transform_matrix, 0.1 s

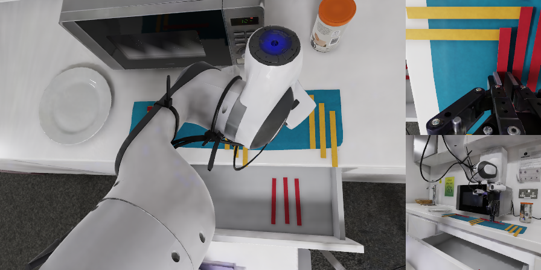R 497 -213 22, 0 0 -100, 100 1 0, 11. Camera 293 -198 714, 20 21 -96, 5 -98 -20
matrix: -0.012 1.000 0.000 0.497 1.000 0.012 0.004 -0.213 0.004 0.000 -1.000 0.022; gripper: 0.011

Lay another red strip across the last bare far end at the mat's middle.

matrix: -0.012 1.000 -0.002 0.497 1.000 0.012 0.004 -0.213 0.004 -0.002 -1.000 0.022; gripper: 0.026
